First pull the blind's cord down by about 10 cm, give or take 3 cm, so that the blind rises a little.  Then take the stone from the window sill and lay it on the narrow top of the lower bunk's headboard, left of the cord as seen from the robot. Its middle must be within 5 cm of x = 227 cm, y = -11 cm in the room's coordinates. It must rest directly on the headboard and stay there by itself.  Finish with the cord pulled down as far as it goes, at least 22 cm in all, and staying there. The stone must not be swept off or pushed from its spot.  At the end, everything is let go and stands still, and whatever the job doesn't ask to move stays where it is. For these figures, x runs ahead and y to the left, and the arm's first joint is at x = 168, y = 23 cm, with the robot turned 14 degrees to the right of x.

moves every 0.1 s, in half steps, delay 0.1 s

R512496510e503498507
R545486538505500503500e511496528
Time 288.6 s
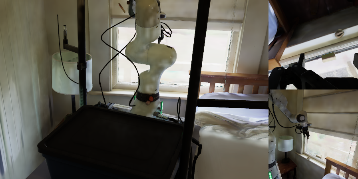C525 R533640727509598517409501542088e515537605

R604472575513502506500e525494558
R680458612522502507500e544492592
R761454630528506504500e568496621
R708470601519504503500e561498602
R754476589521506497500e580506612
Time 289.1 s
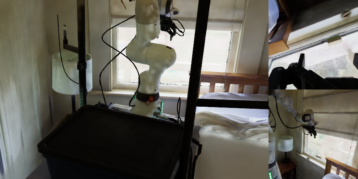C525 R564633740509595529411495545088e521536613

R800478571523508491500e598514611
R735480551520504491500e578514587
R787484521517508485500e590522585
R811486491517510477500e599530579
R736488493512506481500e579526559
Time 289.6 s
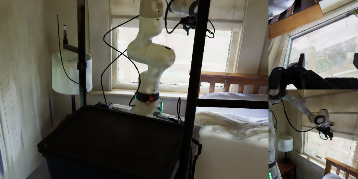C525 R615629745519590539414497550088e535538628

R743494467508508479500e585530553
R713496462506506480500e580532541
R671494469506504483500e565528532
R607494487505502489500e545520522
R551494506503498495500
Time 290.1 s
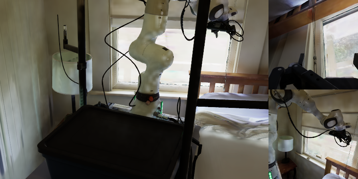C525 R654629734532586539417505556088e546542634

R516492520
R503492521
R503492514
R506494509
R508496505
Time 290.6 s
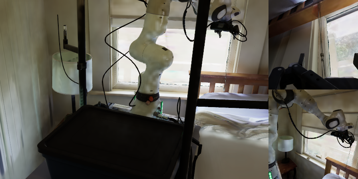C525 R655628736533585540417506555088e549543636

R507500504
R503502502
hold
hold
hold
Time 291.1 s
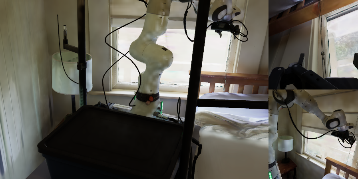C525 R656629736532585541416505555088e549544636

hold
R517496522501500498482
R535494546501500498482
R545496559500500500467
R551500565499502502478
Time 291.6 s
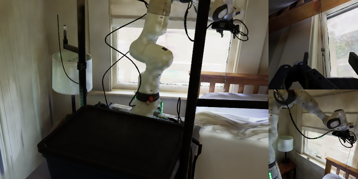C525 R658627740533584542416506554067e552545638

R541506554498502503469
R531506541496502502479
R517504525495502504465
R506502513495504504472
R498500506495504504464
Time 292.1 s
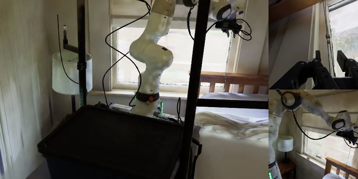C525 R665628748533584544416505554026e557550643

R494500501495504504474
R493502500493502503484
R493502500493502503494
R495532497494502501495
R497562493496502500495
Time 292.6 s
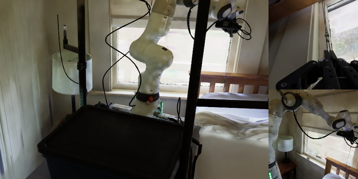C525 R664627749532584543416505554006e558551644

R501566491
R503590488
R501604487
R499592487
R496598488
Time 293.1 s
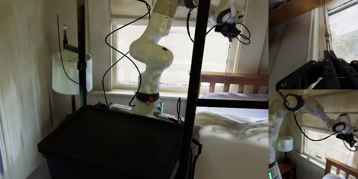C525 R665638748532585541417505555006e560553646

R494602487
R493584489
R491574487
R490560489
R489544491
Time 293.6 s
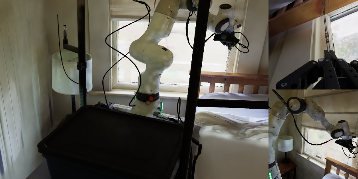C525 R665651747533586540417506556006e563556649

R491532492
R491524492503498499525
R491520492503498499525
R482514479503498499540
R474502467504498498533
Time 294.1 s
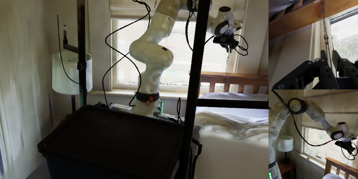C525 R664654747532586540417505556027e563556649

R462488448504498498540
R452476437502498497540
R447466431501498498540
R448466436501498498533
R452468441501498498524
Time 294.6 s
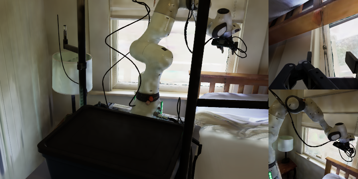C525 R660654741532586540417505555074e561553646

R458472447502498497514
R463478453502500497505
R467480458
R471482463
R474482467
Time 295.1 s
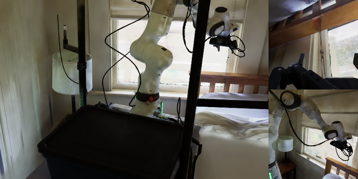C525 R655652735532586540417505555088e556548641

R475482468
R475482468
R480482471
R484482476
R487484480
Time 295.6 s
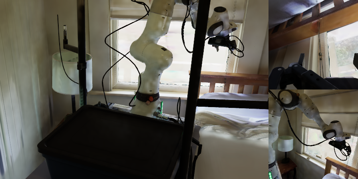C525 R653651733532586540417505555088e555547640

R490486482
R489486484
R491486485
R491488485
R493490489
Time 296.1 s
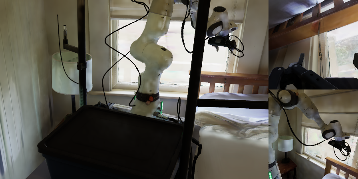C525 R652650731533585541417506555088e553546639

R494494494
hold
hold
R503504502
R505504503
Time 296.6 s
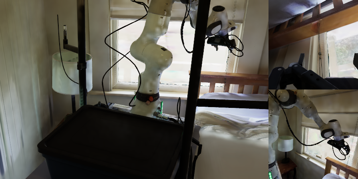C525 R651649730533585541417506555088e552545638

R505502503
R505502503
R505502503
R505502503
R505502503
R505502503
R492512516502498501500e506506509
R462536549501492503500e508512524
R410572597500486507500e511524550
R347612645501478510500e508538581
R371594622500482507500e506532570
R328620637499478509500e498544589
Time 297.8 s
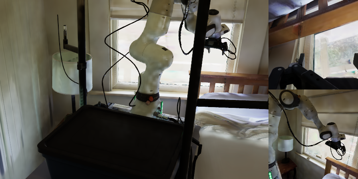C525 R634661746525586544412502547088e552549645

R280646638496476510500e482556607
R329614602497482508500e484544585
R275640606496478507500e464558602
R230662590493474507500e442572615
R292624563494482506500e449556588
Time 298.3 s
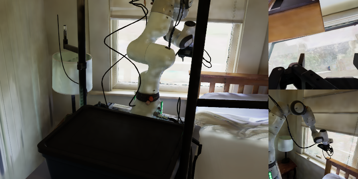C525 R588689768511589544404498529088e546559664

R253644547493478503500e426568598
R235654519490476501500e407578595
R304614506493482500500e426560569
R288624487492482497500e408568567
R295622465493480496500e397570558
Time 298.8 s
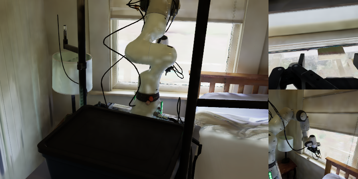C525 R545712771503591541401497514088e533570678

R299622451492478495500e391572549
R325606448493478493500e397566539
R381576460496486495500e423550525
R443540481498494496500e455528512
R491514499
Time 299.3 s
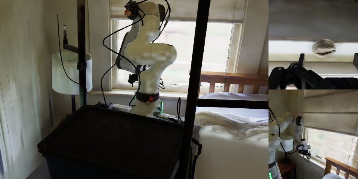C525 R512731761500593536400499502088e519580686

R512498510
R515494514
R506494509
R500496507
R498498503
